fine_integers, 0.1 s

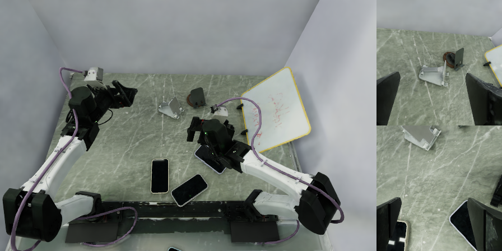R 283 -99 170, 85 23 -47, 9 -95 -30, 87. L 382 189 293, 92 -38 -10, -31 -86 41, 87. Camera -172 -12 954, 52 -4 -85, -1 -100 4
28286,-9862,16990,-24509,990,-14088,8720,38197,18911,29331,19999,268,16673,8720

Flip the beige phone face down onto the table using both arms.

23005,-4892,13515,-26089,1787,-12932,8720,37764,16784,27559,17662,1339,13814,8720
